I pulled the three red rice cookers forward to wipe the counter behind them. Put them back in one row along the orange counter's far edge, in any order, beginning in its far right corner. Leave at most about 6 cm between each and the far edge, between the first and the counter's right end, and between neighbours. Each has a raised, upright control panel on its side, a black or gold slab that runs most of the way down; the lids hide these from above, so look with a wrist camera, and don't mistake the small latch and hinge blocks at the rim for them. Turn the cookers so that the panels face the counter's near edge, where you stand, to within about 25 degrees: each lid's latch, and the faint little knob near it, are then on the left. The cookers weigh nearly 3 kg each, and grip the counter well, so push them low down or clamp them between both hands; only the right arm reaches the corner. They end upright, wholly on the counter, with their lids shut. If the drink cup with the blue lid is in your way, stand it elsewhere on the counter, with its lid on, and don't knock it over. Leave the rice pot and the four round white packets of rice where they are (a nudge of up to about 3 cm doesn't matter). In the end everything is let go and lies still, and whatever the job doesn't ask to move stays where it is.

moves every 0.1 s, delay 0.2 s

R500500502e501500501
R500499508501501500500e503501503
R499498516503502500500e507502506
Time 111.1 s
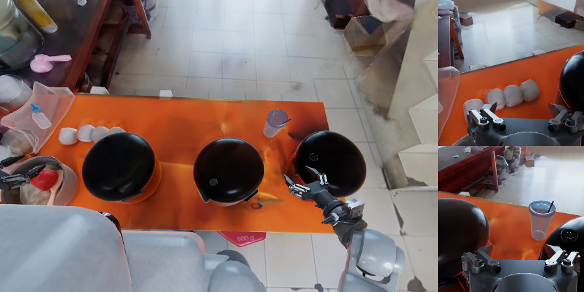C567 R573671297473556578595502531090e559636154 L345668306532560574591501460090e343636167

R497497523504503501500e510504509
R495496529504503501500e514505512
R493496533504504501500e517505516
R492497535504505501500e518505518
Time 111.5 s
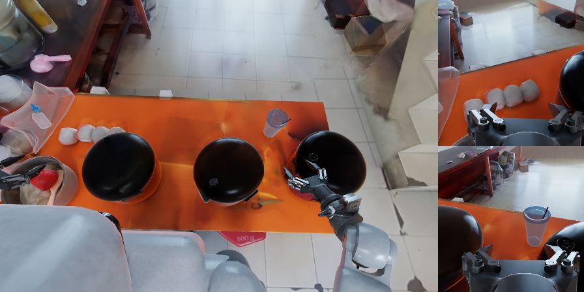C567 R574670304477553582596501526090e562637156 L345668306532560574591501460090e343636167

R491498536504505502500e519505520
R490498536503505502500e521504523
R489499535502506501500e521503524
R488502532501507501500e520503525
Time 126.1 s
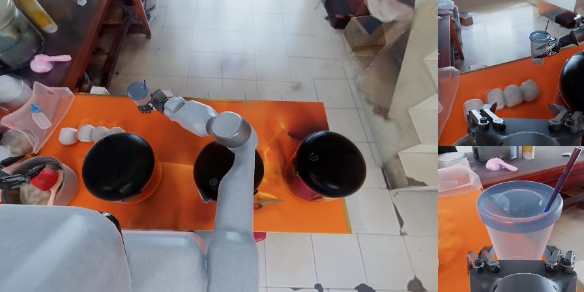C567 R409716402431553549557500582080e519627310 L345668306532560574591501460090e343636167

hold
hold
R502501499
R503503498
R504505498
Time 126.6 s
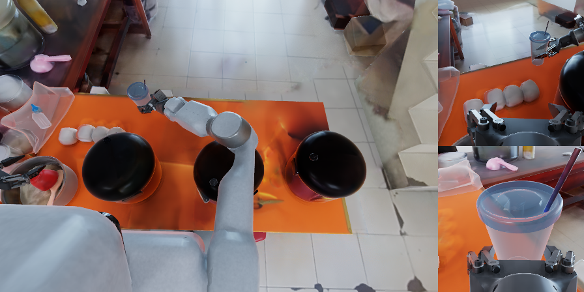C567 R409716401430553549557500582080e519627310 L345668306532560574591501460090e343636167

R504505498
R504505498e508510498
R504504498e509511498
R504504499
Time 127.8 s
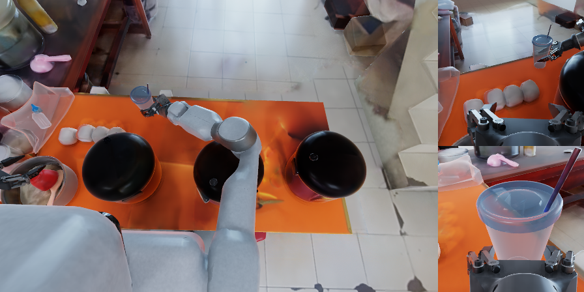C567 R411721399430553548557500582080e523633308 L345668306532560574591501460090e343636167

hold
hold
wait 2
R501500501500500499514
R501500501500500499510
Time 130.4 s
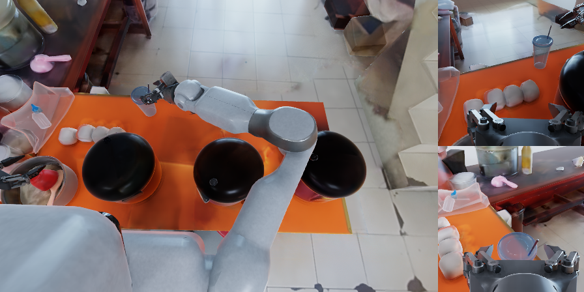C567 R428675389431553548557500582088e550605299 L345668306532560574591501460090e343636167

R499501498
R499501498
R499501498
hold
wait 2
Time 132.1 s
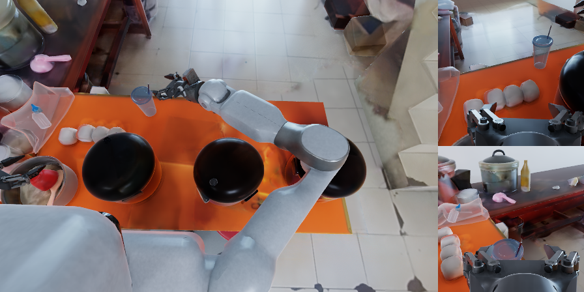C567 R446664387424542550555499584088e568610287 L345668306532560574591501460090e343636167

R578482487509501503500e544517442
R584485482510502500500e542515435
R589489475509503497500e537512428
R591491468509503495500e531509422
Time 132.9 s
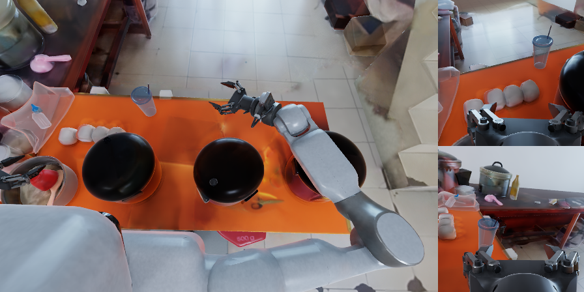C567 R506654367426534558552474581088e595620236 L345668306532560574591501460090e343636167

R586513436502504479500e492486413
R583515432499505477500e484482416
R579516428497504475500e476479421
R576515425495504474500e470476426
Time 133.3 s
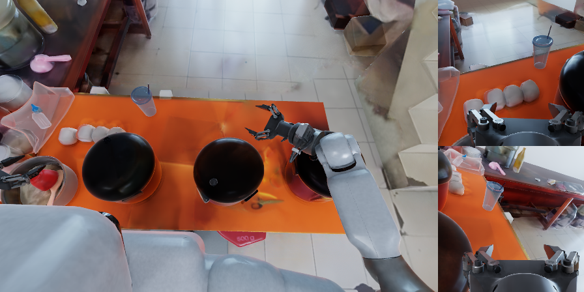C567 R539659342439551561543456579088e594616203 L345668306532560574591501460090e343636167

R574514422492505474500e464474432
R570510420490506474500e460473439
R564506420488506475500e457473446
R558501421487506476500e456473455
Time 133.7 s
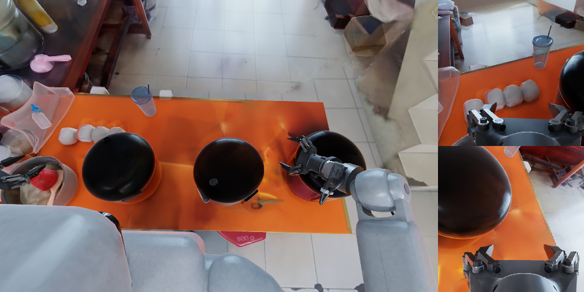C567 R568665310465575557529451582088e582607176 L345668306532560574591501460090e343636167

R552497424487506478500e457474462
R545493429487506480500e459477469
R538490435487505483500e463480476
R531489444489505485500e468483481
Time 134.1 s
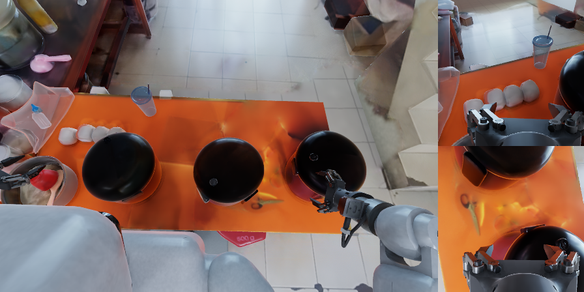C567 R589666279496591542520460589088e565597159 L345668306532560574591501460090e343636167

R524489455491504488500e473486486
R515491467493503492500e480489491
R510494480495502495500e489493495
R504497491498501498500e495497498
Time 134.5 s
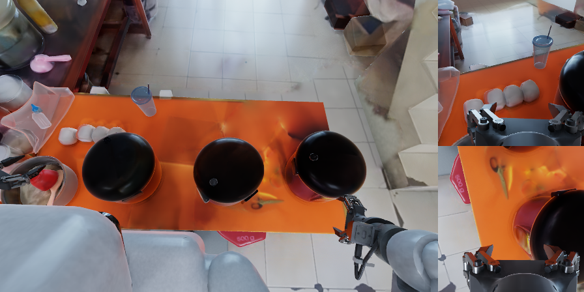C567 R600662258515595528519470593088e553592152 L345668306532560574591501460090e343636167

R501499497
hold
hold
hold
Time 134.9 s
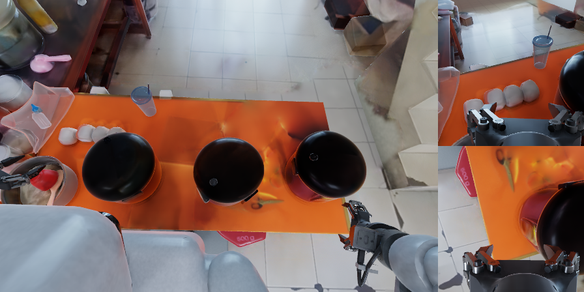C567 R602661254518595525519472594088e551590151 L345668306532560574591501460090e343636167

R504502500e500501500
R513508501502500498500e501506499
R524516502504501497500e502513497
R531526501506501497500e504520495
R535535500506501497500e505525495
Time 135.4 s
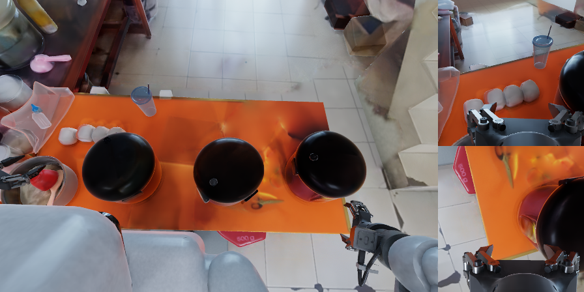C567 R605663255520594526518470594088e551592151 L345668306532560574591501460090e343636167

R534545499506500498500e506529496
R529553501506498498500e506532496
R521560501505496498500e506534497
R511564502504494499500e506534499
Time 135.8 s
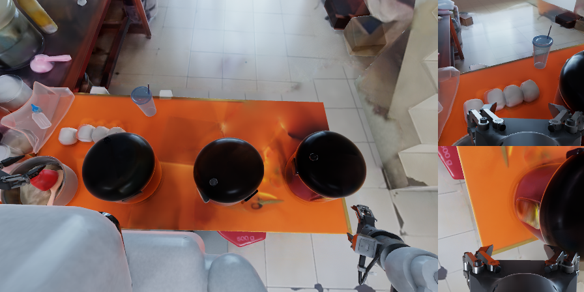C567 R620678255526590534515461591088e553601149 L345668306532560574591501460090e343636167

R501566503503492501500e506533500
R492564505503491502500e506531502
R485558506502491502500e505528503
R482549506501492502500e504523503
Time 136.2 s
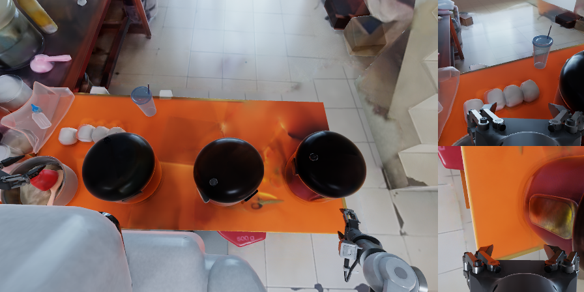C567 R624703256524588542504456590088e555614149 L345668306532560574591501460090e343636167

R484537506501494502500e503517503
R489522504501496502500e502511502
R496509501e501505501
R501502500
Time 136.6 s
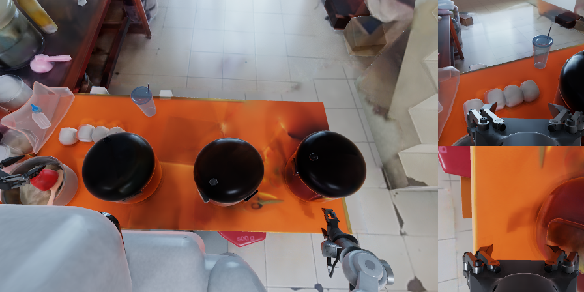C567 R617720258518587546496454589088e556622150 L345668306532560574591501460090e343636167

hold
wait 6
R499499503
R499499507500501500500
R499500510
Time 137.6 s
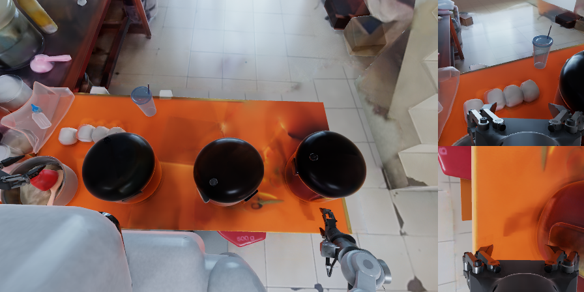C567 R617722259517587546495454589088e557623150 L345668306532560574591501460090e343636167

R498501512500501500500
R498501512
R497500512
R498499510
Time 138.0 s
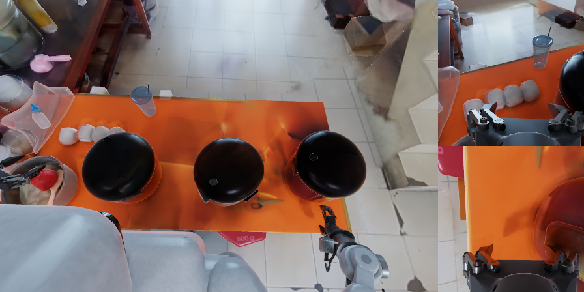C567 R618722262518587545497454589088e559624151 L345668306532560574591501460090e343636167

R498498509
R498497511
R498495515
R498493519
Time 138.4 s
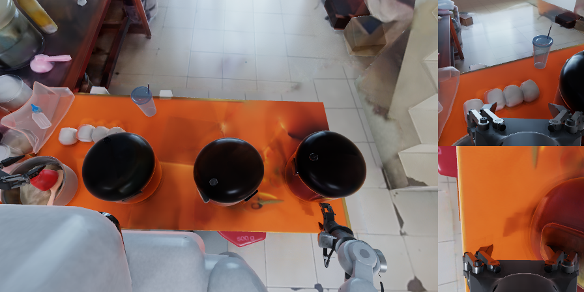C567 R617722264518588544497456590088e561625153 L345668306532560574591501460090e343636167

R497489523503499500500
R496488525504498500500
R496488527505498499500
R496489527505498500500
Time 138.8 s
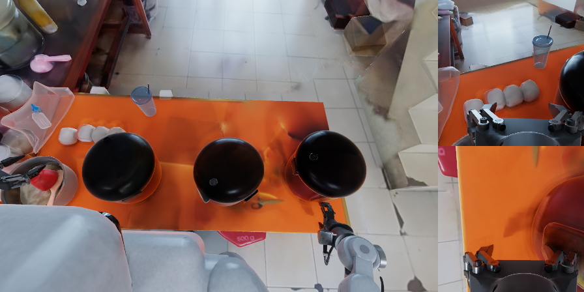C567 R618723264518589541499458591087e563625155 L345668306532560574591501460090e343636167

R495489527505498500500
R495489526505498500500
R495489526505498500500
R495490526504498500500
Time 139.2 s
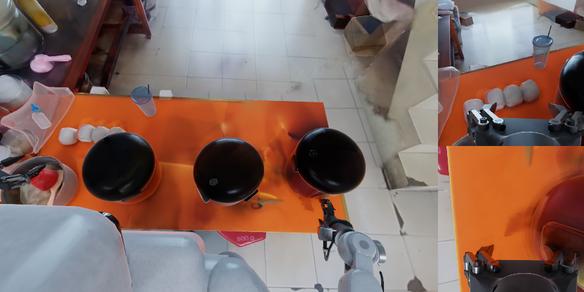C567 R618722268519589542498458591087e565625156 L345668306532560574591501460090e343636167

R495491527504498500500
R495490527505498500500
R495490531506498500500e509505510
R495490530505498500500
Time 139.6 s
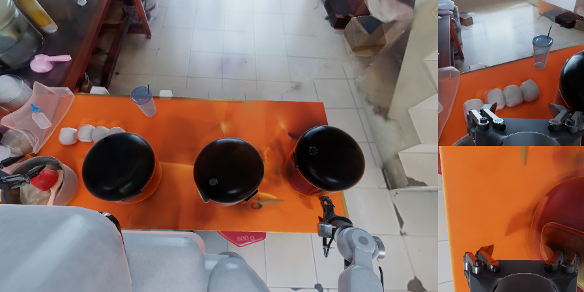C567 R618722270519589541498458591087e567626158 L345668306532560574591501460090e343636167

R493488531506498501500e509503509
R493487531506498501500
R494489528505498500500
R496490525505498500500
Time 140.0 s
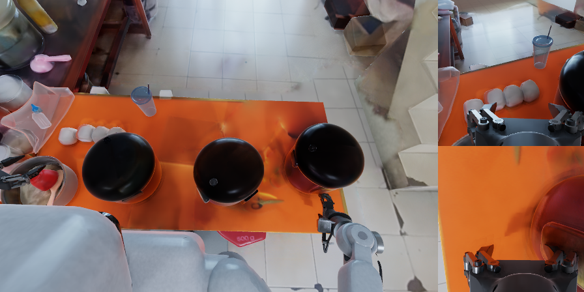C567 R618722273518589541499458591087e569627160 L345668306532560574591501460090e343636167

R496490525505498500500
R496490525504498500500
R495491526504498500500
R495489525504498500500
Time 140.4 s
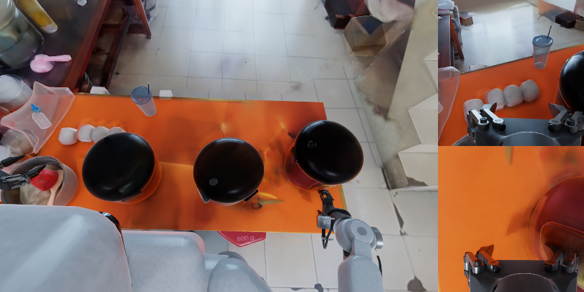C567 R619721277518589542499458591087e571627162 L345668306532560574591501460090e343636167

R495489525505498500500
R495490525505498500500
R495489529505498500500e508503510
R496489529505498500500
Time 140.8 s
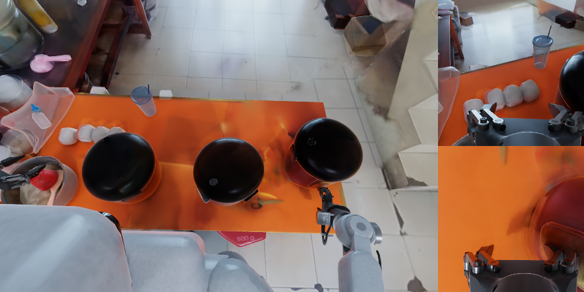C567 R619721279518589541498458591087e573627164 L345668306532560574591501460090e343636167

R495487540506498500500e514503517
R495490535505498500500
R494490528505497500500
R495489531505498500500e509501512
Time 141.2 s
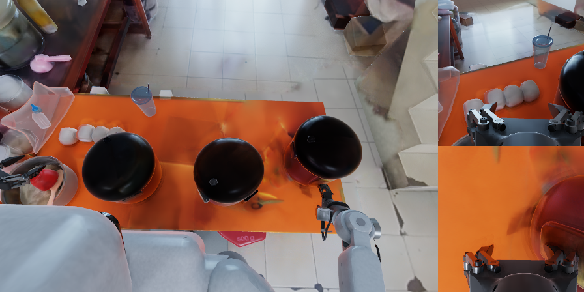C567 R619721282518589541499458591087e575628166 L345668306532560574591501460090e343636167

R495489529505498500500
R493487543506497500500e514501519
R494490535505497500500e512499516
R494488532505498500500e509499513
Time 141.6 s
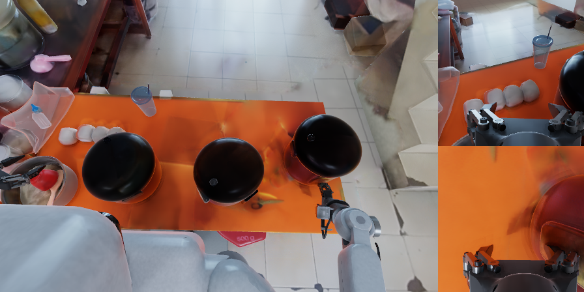C567 R619721284518589541499458591088e576629168 L345668306532560574591501460090e343636167

R493485534506497499500e510500513
R494487532505497499500
R494488526505498500500
R494489524504498500500
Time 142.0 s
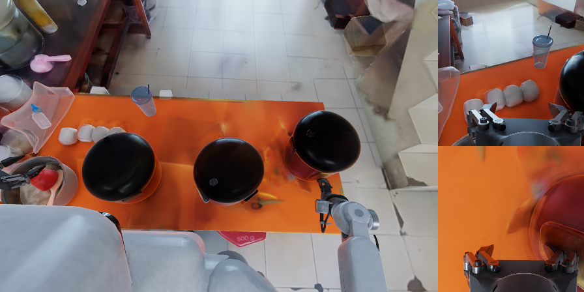C567 R619721289519589542498458591087e579628171 L345668306532560574591501460090e343636167

R495489524504498500500
R495489525504498500500
R496489525505498500500
R496490522505498500500
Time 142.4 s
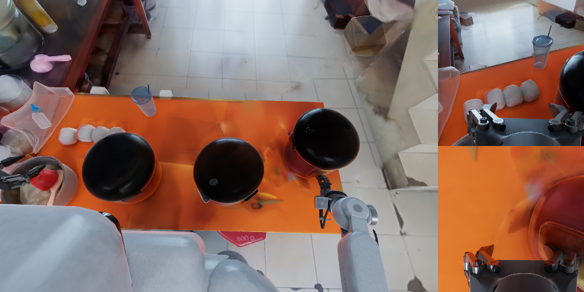C567 R619720292518589541498458591087e580628174 L345668306532560574591501460090e343636167

R496490521505498500500
R495490521504499500500
R495489522504499500500
R495489520504498500500
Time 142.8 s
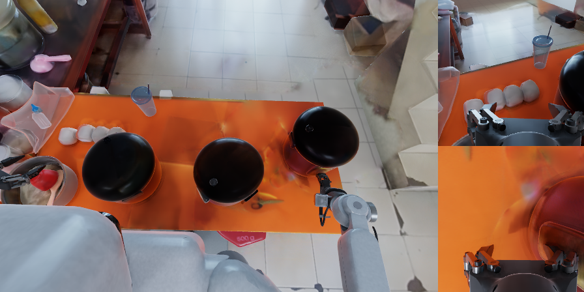C567 R619720294518589542498458591087e582628175 L345668306532560574591501460090e343636167

R496490520505498500500
R496490520505498500500
R496490522504498500500
R496489521504498500500
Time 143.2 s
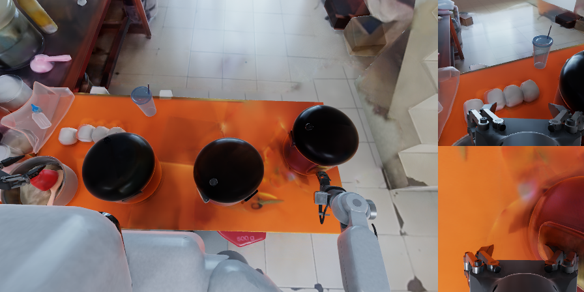C567 R619720295518589542498458591087e583628177 L345668306532560574591501460090e343636167

R496489521504498500500
R496489520505499500500
R496489521505499499500
R496489520504498499500
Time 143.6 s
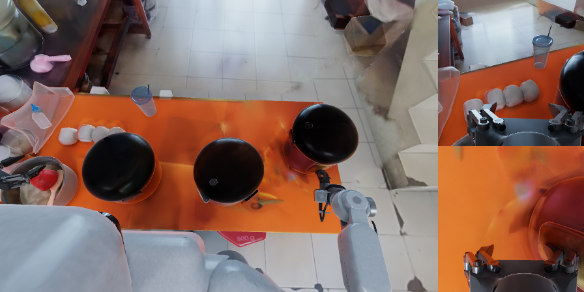C567 R619720297518589542498458591087e584628178 L345668306532560574591501460090e343636167

R495489520504498500500
R495489520504498500500
R496489519505498500500
R496489518505498500500
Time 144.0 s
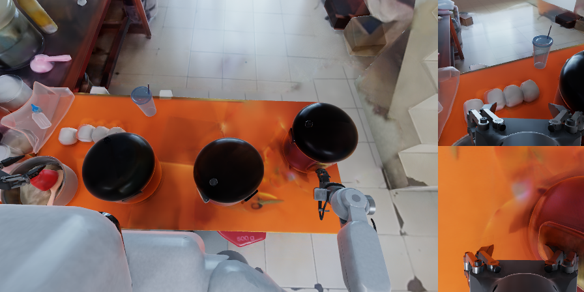C567 R620720299518589542498458591087e584628179 L345668306532560574591501460090e343636167

R496490517504499500500
R496490516504499500500
R500500500500500500500
hold
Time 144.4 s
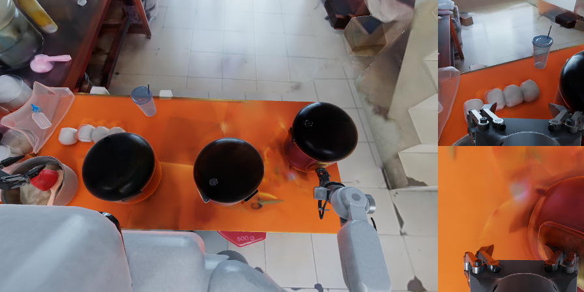C567 R619720299518589542498458591087e585628180 L345668306532560574591501460090e343636167

R500499502
R499499502
R499498502
R499498502
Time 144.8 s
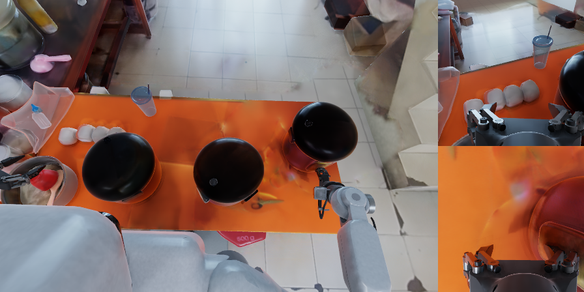C567 R620720299518589542498458591088e584628180 L345668306532560574591501460090e343636167

R499498502
R499499502
R499499502
R500499502
R500499502
R499499502
R500498499501499500500
R500499496502498500500
R502501496503496500500
R503504495503496500500
R504504498
R503503501
